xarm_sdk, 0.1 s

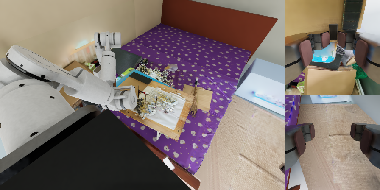R 718 -437 -4, 74 -3 -68, -4 -100 0, 101. L 356 697 26, 0 4 -100, -97 -22 0, 24. Base. Head 45 50. Camera 44 47 819, 46 45 -76, 70 -71 0
right.set_servo_cartesian([717.8, -437.2, -4.1, -179.9, -47.3, -2.1])
right.set_gripper_position(850)
left.set_servo_cartesian([355.5, 696.6, 26.0, -179.8, 2.1, -77.0])
left.set_gripper_position(199)
base.move(0.0, 0.0, 0.0)
head.move(44.6, 49.8)

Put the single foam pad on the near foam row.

right.set_servo_cartesian([717.9, -437.3, -3.9, -180.0, -47.4, -2.0])
left.set_servo_cartesian([334.1, 680.2, 27.0, -179.7, 3.8, -77.4])
left.set_gripper_position(197)
base.move(-0.1, -0.1, 0.0)
head.move(44.5, 49.9)
